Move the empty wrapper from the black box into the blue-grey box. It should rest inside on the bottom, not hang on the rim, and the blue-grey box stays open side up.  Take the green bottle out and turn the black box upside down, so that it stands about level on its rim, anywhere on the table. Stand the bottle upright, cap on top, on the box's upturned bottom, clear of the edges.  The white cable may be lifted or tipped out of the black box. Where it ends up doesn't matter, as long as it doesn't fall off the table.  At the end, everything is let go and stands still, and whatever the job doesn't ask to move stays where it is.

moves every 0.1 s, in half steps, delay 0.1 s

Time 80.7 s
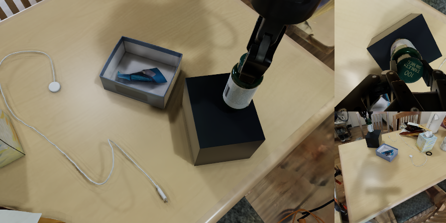C563 R531587316499600498461498408040e564485428

R479500495505494497490
R481500495503494497490
R480500497503494497490
R482500500503494497490
R487498501505494497490
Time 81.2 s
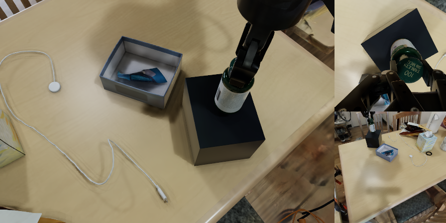C563 R528587315498600498461498408040e563486426

R493498503505494497490
R497498503503494497490
R499498504503494497490
R501498506503494497490
R501498506503494497490
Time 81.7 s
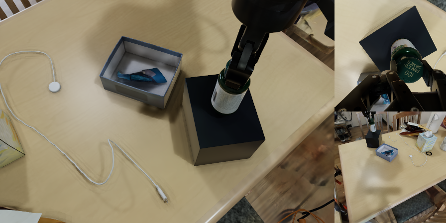C563 R526587314499600499461498408040e562487425

R501498504503494497490
hold
hold
R504500499
R504500499
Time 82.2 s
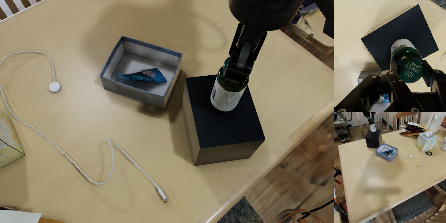C563 R526587315499600500464500407040e562487425

hold
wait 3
R502510500
R502516500
R502522500
R502518500
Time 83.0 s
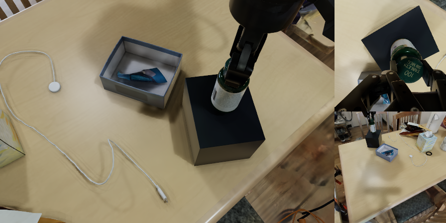C563 R526588315500600501464501407040e561488425

R500518498
R500518498
R500522498
R499522496
R499518496
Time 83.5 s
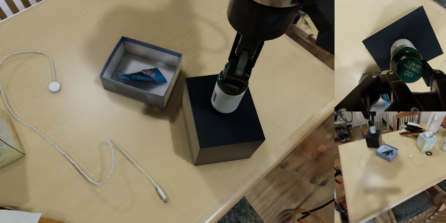C563 R527591316501600502464503407040e560488424

R499512496495502503490
R497508493493502503534
R497506493493502503534
R497506493493502503534
R499506498495502503528
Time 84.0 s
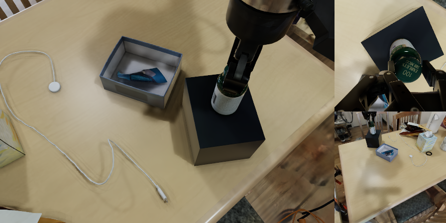C563 R526592315501600502464502407050e560489423

R499506504498502501519
R501504506500502502511
R501498504
R503496505
R503494503
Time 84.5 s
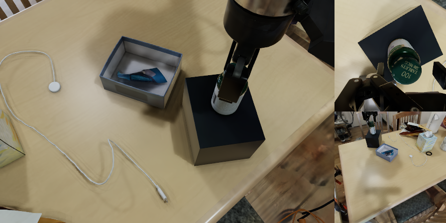C563 R526593315501600500463500407074e560489423

R503494503
R501494502
R501496502
hold
hold
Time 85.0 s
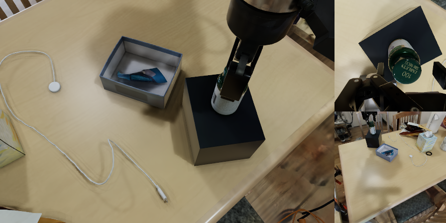C563 R526592315500600500463500407074e561488424

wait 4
R500476500
R500450500
R505426505
R510408511
R517404516
R520406519
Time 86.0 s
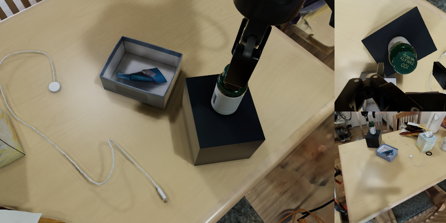C563 R527584315499600499462498407074e563486427

R517436516
R510464511
R503488505505496497500
R499500504505496497500
R500502502505496497500
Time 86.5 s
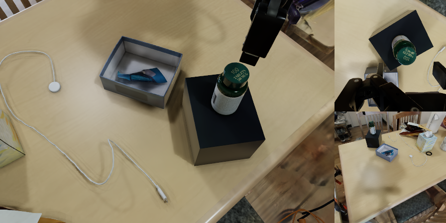C563 R529573317498600498462498408074e566483431

R500502500503496497500
hold
R499500496
R497500493
R497500493
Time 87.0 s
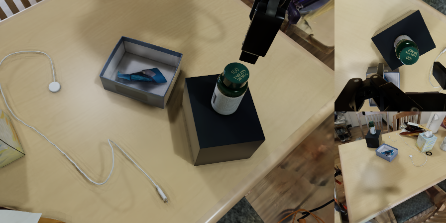C563 R529574318499600500463500407074e566483431

R499502494
R499502496
hold
hold
hold
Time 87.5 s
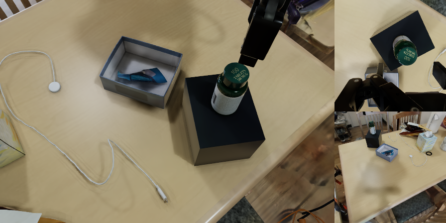C563 R529574317500600500464500407074e566484430

hold
hold
hold
hold
hold
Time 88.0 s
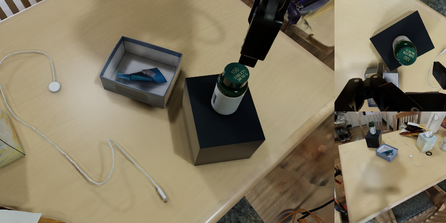C563 R529574317500600500464500407074e566484430

hold
hold
hold
hold
hold
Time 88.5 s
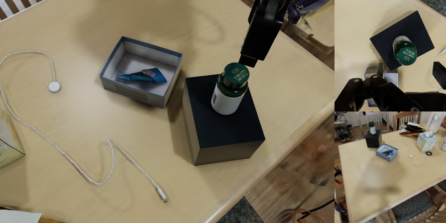C563 R529574317500600500464500407074e566484430

hold
hold
hold
hold
hold
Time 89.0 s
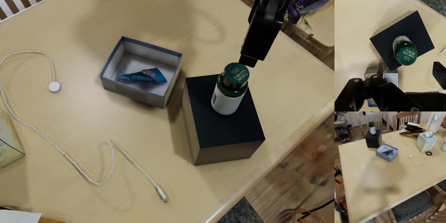C563 R529574317500600500464500407074e566484430

done
